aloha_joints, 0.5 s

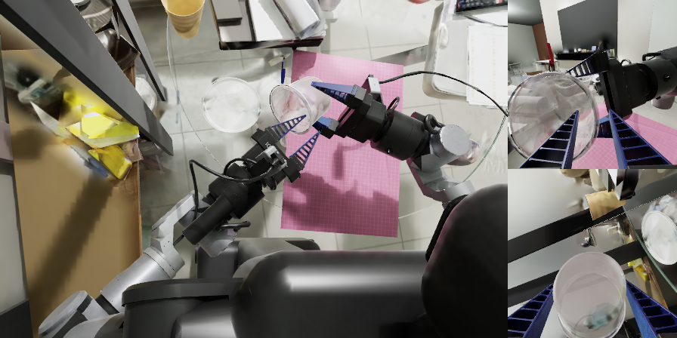R joints -7 -28 20 -91 -123 48 -86, 351 -9 178, 44 90 -6, -31 9 -95, 87. L joints 10 34 -42 -109 7 -22 87, 291 -8 187, 67 -74 9, -74 -67 -2, 41. Camera 139 194 880, 9 -13 -99, 1 -99 13
[0.169, 0.599, -0.740, -1.901, 0.114, -0.383, 1.521, 0.40, -0.116, -0.493, 0.349, -1.590, -2.155, 0.842, -1.494, 0.84]

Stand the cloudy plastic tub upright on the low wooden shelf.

[0.161, 0.579, -0.741, -1.890, 0.109, -0.376, 1.532, 0.00, -0.116, -0.492, 0.349, -1.590, -2.154, 0.842, -1.495, 0.45]
